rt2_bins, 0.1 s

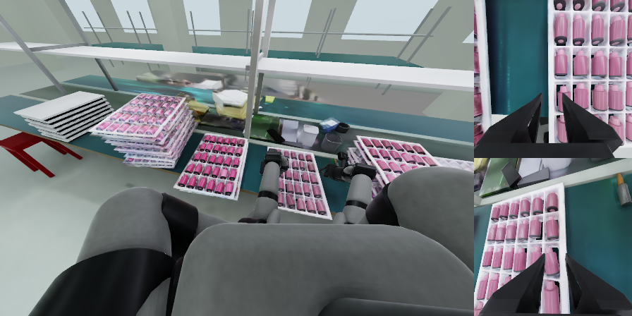R 535 -435 90, 67 10 -74, -19 -93 -30, 34. L 518 -117 95, 42 -12 -90, -20 -98 3, 34. Base. Camera 64 59 681, 70 0 -72, 1 -100 0

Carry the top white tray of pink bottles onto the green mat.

1 128 128 128 128 128 128 157 128 128 128 128 128 128 158 128 128 128
